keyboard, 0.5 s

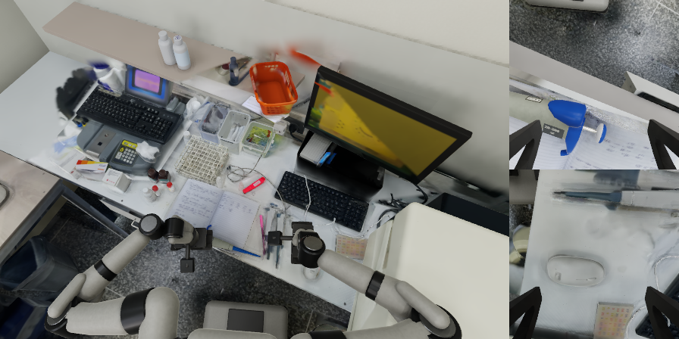R 160 984 243, 2 100 3, 7 -3 100, 87. L -201 1036 262, 1 100 0, -100 1 -2, 89. Camera 1128, 1 88 48, 100 -1 0

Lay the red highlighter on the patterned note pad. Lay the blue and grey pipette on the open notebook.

R> a10 f6 w20 q3 l2 x10 L> d7 f1 w1 k1 q6 x4
